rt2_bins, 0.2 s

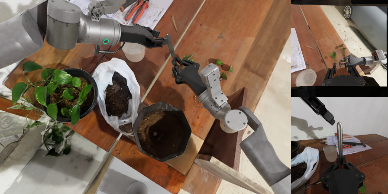R 527 73 184, 50 86 -8, 86 -49 14, 10. L 517 134 293, 57 -61 -55, -52 -79 33, 34. Camera 218 43 751, 26 12 -96, 41 -91 0

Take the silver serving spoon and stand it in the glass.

0 128 128 128 128 128 128 255 136 120 120 128 128 128 136
